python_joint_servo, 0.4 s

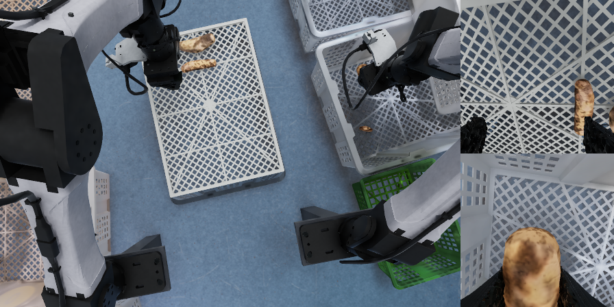R joints -31 134 60 -5 -8 -45, 333 -406 161, 23 0 -97, 25 -97 5, 34. L joints -20 142 105 -59 7 -106, 397 64 245, -16 -8 -98, 99 -7 -16, 70. Camera 143 -17 862, 9 -2 -100, -17 -98 1
right.servo_j([-0.538, 2.337, 1.045, -0.080, -0.135, -0.785])
right.gripper.move(0.034)
left.servo_j([-0.348, 2.482, 1.826, -1.033, 0.130, -1.857])
left.gripper.move(0.070)

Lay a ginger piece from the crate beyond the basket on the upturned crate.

right.servo_j([-0.429, 2.092, 0.947, -0.302, -0.158, -0.878])
right.gripper.move(0.000)
left.servo_j([-0.262, 2.284, 1.522, -0.851, 0.077, -1.715])
left.gripper.move(0.071)
